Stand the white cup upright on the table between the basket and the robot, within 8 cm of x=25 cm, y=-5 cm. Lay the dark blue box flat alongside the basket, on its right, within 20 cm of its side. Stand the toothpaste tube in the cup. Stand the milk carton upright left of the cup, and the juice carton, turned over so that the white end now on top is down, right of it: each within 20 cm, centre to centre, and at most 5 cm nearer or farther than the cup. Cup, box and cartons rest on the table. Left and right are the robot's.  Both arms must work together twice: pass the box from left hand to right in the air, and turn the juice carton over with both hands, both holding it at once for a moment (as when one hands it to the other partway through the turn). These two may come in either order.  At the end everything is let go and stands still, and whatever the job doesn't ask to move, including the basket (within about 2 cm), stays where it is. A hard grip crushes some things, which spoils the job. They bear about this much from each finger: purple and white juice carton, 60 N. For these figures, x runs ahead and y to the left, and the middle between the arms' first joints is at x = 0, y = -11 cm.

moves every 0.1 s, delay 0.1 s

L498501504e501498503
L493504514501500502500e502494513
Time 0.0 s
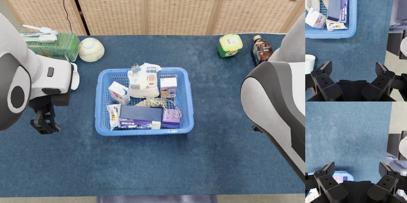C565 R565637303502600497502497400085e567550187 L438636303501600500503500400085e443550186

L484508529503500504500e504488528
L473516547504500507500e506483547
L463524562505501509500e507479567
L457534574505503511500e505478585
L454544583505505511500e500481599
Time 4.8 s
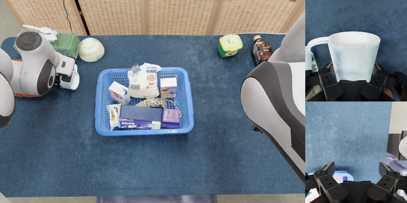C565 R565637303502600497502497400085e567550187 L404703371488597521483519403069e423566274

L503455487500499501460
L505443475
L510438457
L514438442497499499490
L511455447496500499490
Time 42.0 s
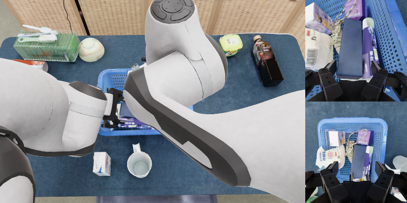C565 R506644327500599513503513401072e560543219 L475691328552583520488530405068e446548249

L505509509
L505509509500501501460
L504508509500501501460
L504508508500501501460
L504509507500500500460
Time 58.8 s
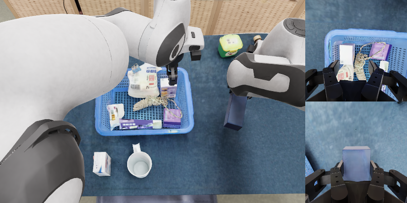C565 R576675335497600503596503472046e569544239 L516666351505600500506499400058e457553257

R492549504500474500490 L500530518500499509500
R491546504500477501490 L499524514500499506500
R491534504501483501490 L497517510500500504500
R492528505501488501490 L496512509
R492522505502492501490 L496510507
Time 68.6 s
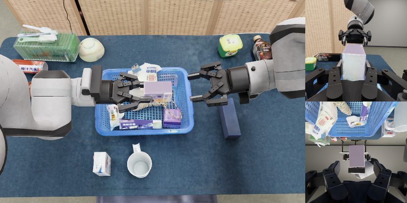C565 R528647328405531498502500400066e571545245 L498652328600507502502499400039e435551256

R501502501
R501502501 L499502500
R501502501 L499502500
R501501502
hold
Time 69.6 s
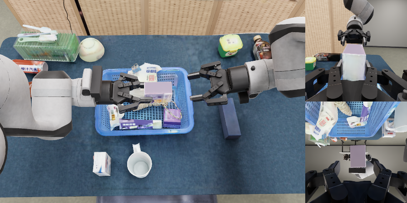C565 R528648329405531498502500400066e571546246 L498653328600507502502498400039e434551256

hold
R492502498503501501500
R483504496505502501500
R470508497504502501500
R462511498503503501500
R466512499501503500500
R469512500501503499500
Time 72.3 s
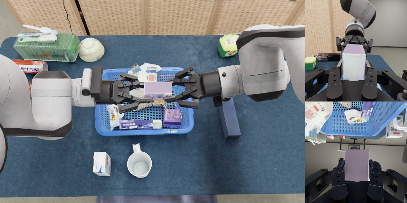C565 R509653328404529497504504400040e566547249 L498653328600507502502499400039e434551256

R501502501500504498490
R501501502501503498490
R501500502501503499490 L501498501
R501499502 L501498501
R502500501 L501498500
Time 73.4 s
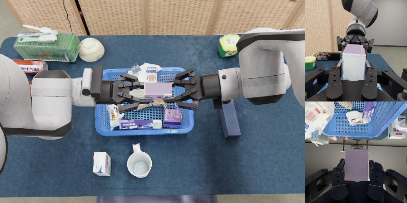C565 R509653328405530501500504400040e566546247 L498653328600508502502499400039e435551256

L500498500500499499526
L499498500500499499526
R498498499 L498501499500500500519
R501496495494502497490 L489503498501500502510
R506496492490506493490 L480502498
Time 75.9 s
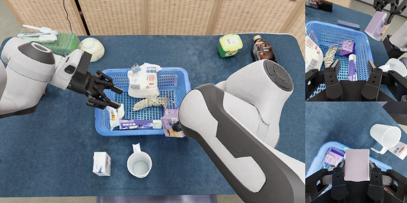C565 R521658302463593504420470448040e558548194 L472665328580556481497471404054e435549252

R505494475483517483490e479511483 L486522507496506519500
R504493477484517483490e479509488 L486523508496505519500
R504492478484517482490 L487525508496505519500
R505491478484516482490 L487526508496506518500
R505492478484516482490 L489528507496506518496
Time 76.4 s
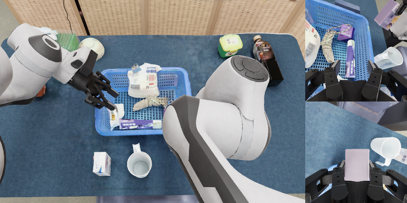C565 R522660292481598490407479471040e552551190 L468669328567569472499463407054e436550253

R504494478484516482490 L490530507497506518500
R504505479483516481490 L493533505497505517500
R504515479483516481490 L497535502498505515500
R502526486487512486490 L502535499499504511500
R500534493491507491490 L505534497501504508500
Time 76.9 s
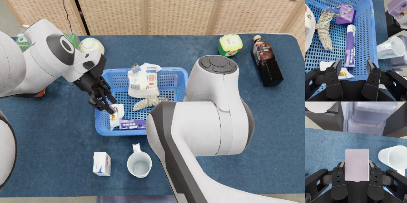C565 R524664283497597474400495493040e547551193 L466677326552577464502456410050e437551257

R499538500494504495490 L506531497502503506500
R500542503497502497490 L505527497502503504500
R500544503497501497490 L504523497503503504500
R500541502498500498490 L503520499503503503500
R498532502 L503517500503503503500
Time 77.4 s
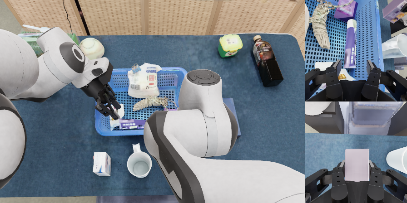C565 R525678282500595470400499497040e546547207 L469684324549578461503454411050e438553260

R497527502 L503515501503502503500
R497522503 L502514502504502503500
R498520503 L502513502504502503500
R498517503 L502513502504502502500
R498515502 L503512502503502502500
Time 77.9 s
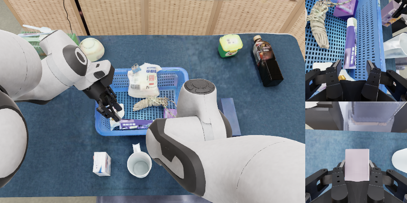C565 R525688282499595469400499497040e549544220 L469686323549578461503454411050e438553261

R498512502 L503512502503502502500
R499511502 L504513502503502502500
R499510502 L504515501504502502500
R499509502 L505516501504502502500
R499508502 L505516501504502502500
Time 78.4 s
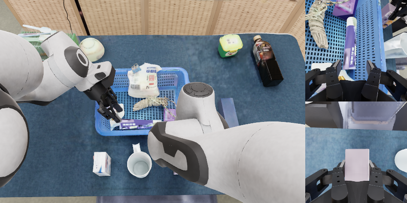C565 R524692282499595468400498497040e551544227 L470687322548578461503454411050e438554261

R499505502 L505514502504502502500
R499504502 L504512503503502501500
R499503502 L503510503503502501500
R499502502 L502510504504502501500
R499502502 L502509504504502501500
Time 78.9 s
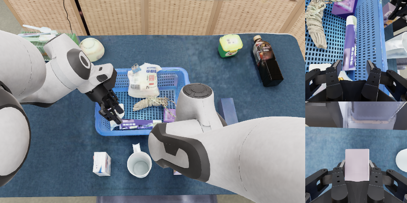C565 R524693282499595468400498497040e551544230 L470689322548579461503454411050e438554262

R499502502 L502509504504502501500
R499502502 L502508503503502501500
R499501502 L502506501
R500501502 L500504501
R500501502
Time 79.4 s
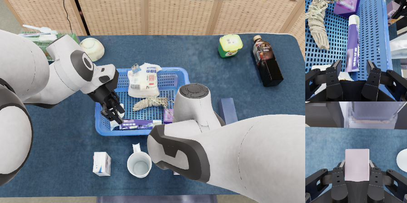C565 R524694282501595468400501497040e552544231 L471691323547580463502457410050e439554262

R500501502
R500501502
R500501502
R500501502
R500501502
R500501502
R500501502
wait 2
R500501502500500500523 L504508495
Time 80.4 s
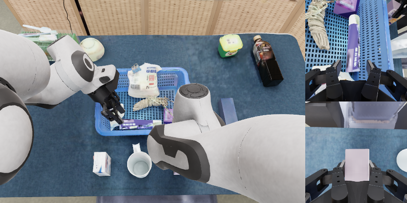C565 R524694282501595468400501497040e552544231 L471692323547580463502457410050e439555263

R500500502500500500523 L509517491
R500500502500500500523 L512521489
R500499502500500500516 L515523489
R499485506500500500507 L515521492
R499470510 L515518496
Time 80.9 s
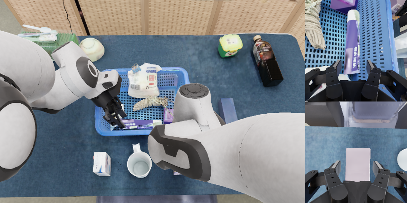C565 R524694282502595468400501497063e552544231 L473697320545581462501457410050e439556264

R500463512 L513515498
R509456512 L512511499
R517453510 L510508499
R521454507 L510507499
R527459504 L510507498
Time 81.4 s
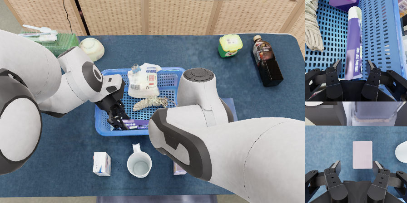C565 R528684288503595468400503499063e549544223 L474701319545581462502457410050e439557267

R530464501 L511507498
R533468499500498503500 L510507498500498499460
R536470498500498502500 L510507498499498499460
R540472497 L509506498499499499460
R542472497 L509505499500499499463
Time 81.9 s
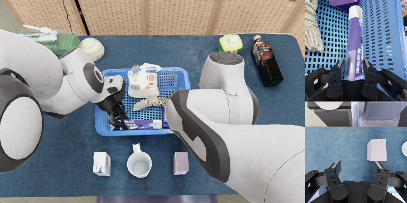C565 R542673292502595468400502500063e547545213 L475702319545581462502457410030e440558268

R542472496500497501500 L509504499500499499470
R541472496500497502500 L509505499500499499470
R540472497500497502500 L504491503500499499470
R539471497500497502500 L498476507
R534472498499497502500 L497461507
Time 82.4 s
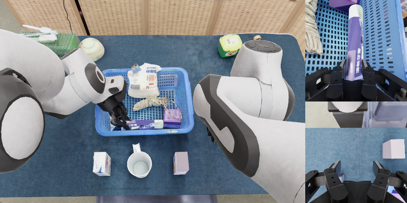C565 R558667293502595469400502500063e546546209 L476702319545581463502457410030e440557267

R529473498499497502500 L497447506
R524475499499497502500 L497441502
R521476499500497503500 L497437498
R521476499500497503500 L497437494
R521476499500497503500 L497438492497499501490
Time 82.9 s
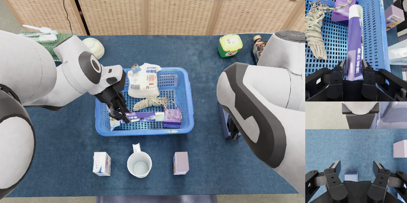C565 R570661294503595468400503500063e546546209 L477688322546581464501459409030e441553259

R514479498499497503500 L496453491497499501490
R514479498499497503500 L496454490497499501490
R515479498499497502500 L496452489497499501490
R518478499499497503500 L496447488497499501490
R512481498499497503500 L495455490498500502490
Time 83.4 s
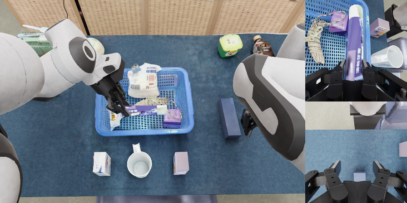C565 R579657295503595469400503500063e546546210 L479672321547581464501459409030e442548249

R515480499499497503500 L495467492
R516479500499497503500 L494479493497500502490
R517479500499497504500 L494488492497500502490
R511482500499498504500 L494491493496500501490
R508484500499498504500 L495492495
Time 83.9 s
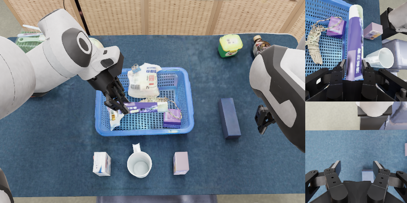C565 R587652296504595469400504500063e547546211 L478665320547581464502459409030e443546243

R506486499499497504500 L497493498
R505486499499497504500 L499494500
R505486499499497504500 L501496501
R504486499499497504500 L501498501
R503486499498497504500
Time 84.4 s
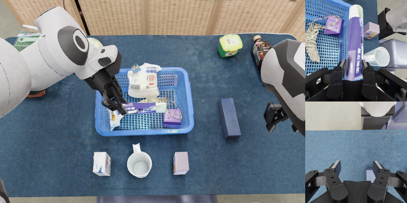C565 R592650297503595469400504500063e548545212 L477663319546580463502457410030e443545242

R503487499498497504500
R502487499499497503500
R499489498499497504500
R497490498499497504500
R495490497499497504500
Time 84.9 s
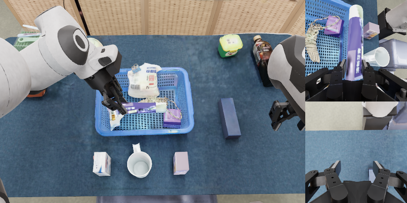C565 R595649297503595469400504500063e549545213 L477662319546580463502457410030e443545242

R494490497499497503500
R494490497499497503500
R494491497499497503500
R495492498499498503500
R495494499
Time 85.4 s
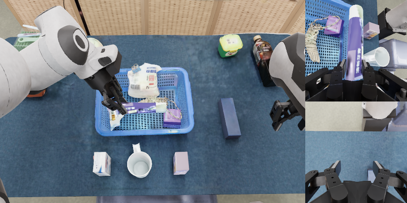C565 R595648297503595468400502499063e549545213 L477662319546580463502457410030e443545242

R495496500
R495499500
R496500500
R497501500
R498501500
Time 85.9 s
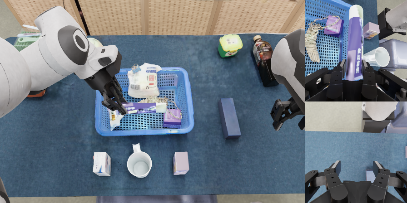C565 R594646296502594467400501497063e549545213 L477663319546580462502457410030e443545242

R498501499
hold
hold
hold
hold
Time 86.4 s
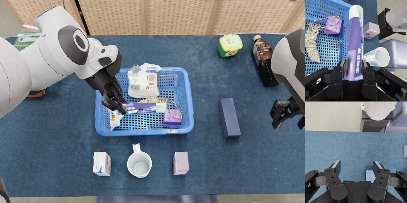C565 R593646297501595468400500498063e549545213 L477663319546580462502457410030e443545242

hold
hold
hold
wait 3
L502496492499498508490
L504492485498497517490
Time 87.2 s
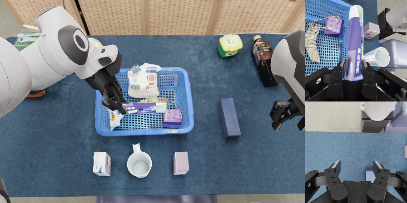C565 R593646296501595468400500498063e549545212 L477663319546581462502456410030e443545241

L506487478496495524490
L509482473497494527490
L509480469497493528490
L507480467497493529490
L504482466497492529490
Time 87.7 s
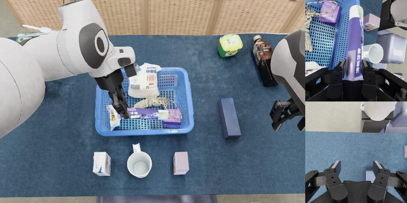C565 R593646296501595468400500498063e549545212 L479659313524588458517454413030e446544236

L503483467498492529490
L503484468498492529490
L504483469498493529490
L505482471498493529490
L506482473498493528490
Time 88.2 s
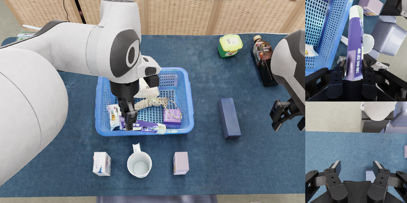C565 R593646296501595468400500498063e549545212 L481653300492588452541460418030e450543229

L506482474498493528490
L507482474497493528490
L508484475497493528490
L509485476497493528490
L510486477497494528490
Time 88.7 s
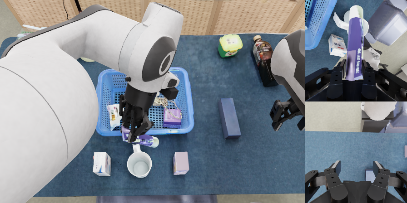C565 R593646296501595468400500498063e549545212 L483645289466577447559473424030e452544231

L510487477496494529490
L510488477496494529490
L511490478496494528490
L511504481497495525490
L510518483497496523490
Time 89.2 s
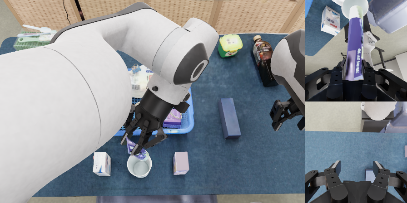C565 R593646296501595468400500498063e549545212 L485640281448561440569489429030e454546239

L508533489498497516490
L506543494499498510490
L505548498500499506490
L505552501502499503490
L505539500
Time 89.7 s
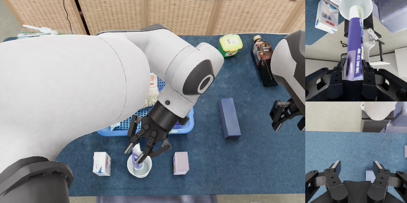C565 R593646296501595468400500498063e549545212 L486652278441549436572497431030e457551252

L504537498
L503534498503500501490
L502534498503500501490
L502527497503500501490
L501525496503500501490
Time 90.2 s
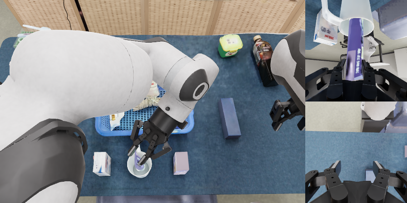C565 R593646296501595468400500498063e549545212 L487663279441548435573497431030e458555261

L501523496504500501490
L501522496504500501490
L501520496504500501490
L501519495504500501490
L501518495504500502490
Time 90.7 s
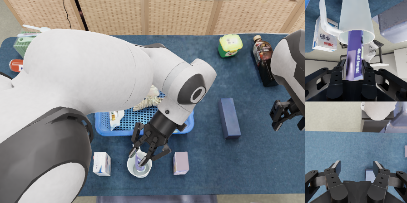C565 R593646296501595468400500498063e549545212 L487668279441549435573496431030e458558264

L501518495504501502490
L501518496503501501490
L501515496503500501490
L501512496503500501490
L501510496504500501490
